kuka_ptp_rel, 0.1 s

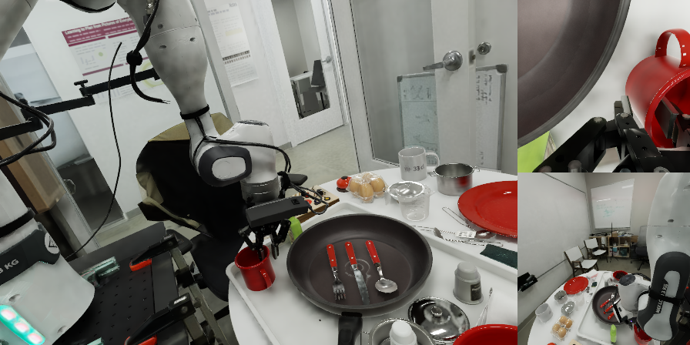R joints 17 49 0 -131 22 169 -89, 401 105 63, -17 2 -98, -98 11 17, 30. Camera 240 -477 510, 31 89 -35, 87 -41 -28

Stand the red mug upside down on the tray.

PTP_REL {A1 -1.23, A2 -0.81, A3 0.77, A4 -0.63, A5 0.12, A6 0.12, A7 -0.86}
GRIP(30.4)
